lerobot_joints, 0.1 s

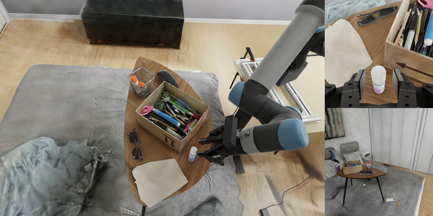R joints -158 -45 77 -147 -128 54, 753 280 124, 53 -46 -71, -65 -76 0, 36. Camera 1004 483 783, -24 -51 -82, -90 43 0
{"j1.pos": -158.3, "j2.pos": -45.0, "j3.pos": 77.4, "j4.pos": -147.1, "j5.pos": -128.2, "j6.pos": 53.8, "grip.pos": 42}

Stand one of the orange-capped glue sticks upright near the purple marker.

{"j1.pos": -160.9, "j2.pos": -48.7, "j3.pos": 77.8, "j4.pos": -143.2, "j5.pos": -119.6, "j6.pos": 50.4, "grip.pos": 71}
